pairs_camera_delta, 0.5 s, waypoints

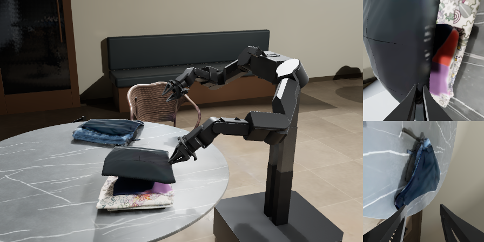R -90 -136 2229, -74 64 -20, -46 -71 -53, 47. L -41 162 1570, -77 62 13, 63 70 34, 9. Base. Camera 837, 0 -94 -34

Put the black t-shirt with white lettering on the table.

R: position x=+0 y=+0 z=+0 grip=-1 | L: position x=+0 y=-5 z=+0 rotation rx=+0.0 ry=-1.0 rz=+0.1 grip=-9 | base forward=+0 left=+0 turn_left=+0.0
